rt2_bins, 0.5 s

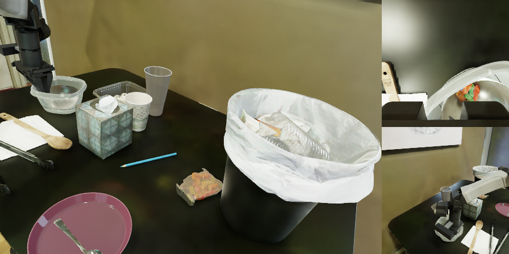R 352 296 74, 2 8 -100, 99 10 2, 12. Camera 55 -490 474, 71 46 -53, 62 -77 15

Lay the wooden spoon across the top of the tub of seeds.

0 127 128 156 128 128 128 215
